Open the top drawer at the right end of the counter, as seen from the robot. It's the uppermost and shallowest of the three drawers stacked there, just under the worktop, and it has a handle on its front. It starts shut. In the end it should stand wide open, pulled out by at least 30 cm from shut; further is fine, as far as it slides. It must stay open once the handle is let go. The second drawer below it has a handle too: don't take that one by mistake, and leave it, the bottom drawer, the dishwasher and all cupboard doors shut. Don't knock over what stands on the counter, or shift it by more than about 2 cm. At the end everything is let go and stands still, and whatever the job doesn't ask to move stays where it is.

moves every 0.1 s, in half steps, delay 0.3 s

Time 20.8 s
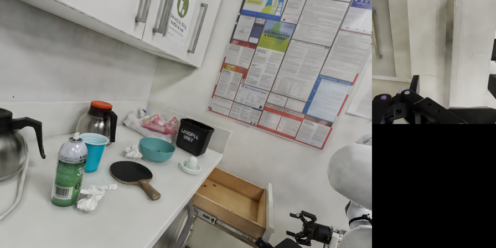C513 R659627457410522537479402507089e653525389

hold
hold
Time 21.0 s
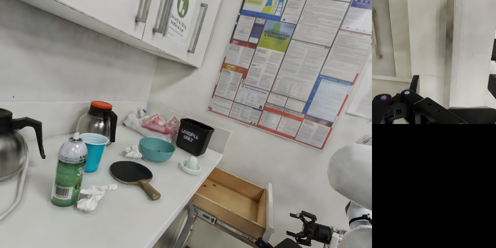C513 R659627457410522537479402507089e653525389

done
